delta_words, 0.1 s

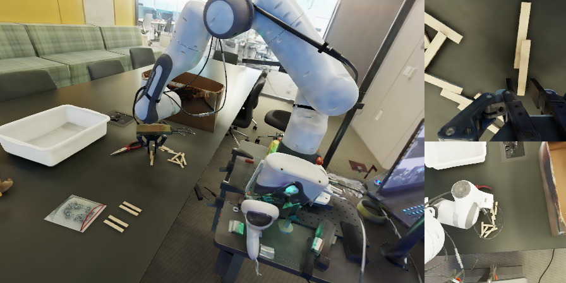R -195 584 823, 1 100 1, -97 1 -23, 24. Camera 599, 8 51 86, 99 -16 0

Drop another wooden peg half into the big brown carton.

R left 3 down 1 near 1 tipnear 1 close 1
